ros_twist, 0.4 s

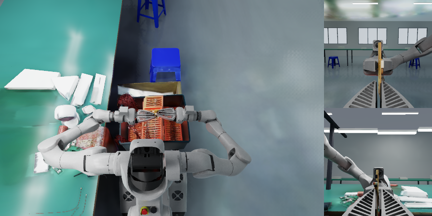R 345 -43 169, -1 98 20, 100 2 0, 7. L 344 -13 135, 1 -100 -1, -100 -1 0, 6. Camera -178 -40 1203, 48 -2 -88, -2 -100 2

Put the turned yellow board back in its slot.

right_twist: {linear: {x: 0.002, y: 0.000, z: 0.003}, angular: {x: 0.01, y: 0.00, z: 0.00}}
right_gripper: {position: 0.000}
left_twist: {linear: {x: -0.001, y: 0.001, z: -0.002}, angular: {x: 0.00, y: 0.00, z: 0.00}}
left_gripper: {position: 0.024}
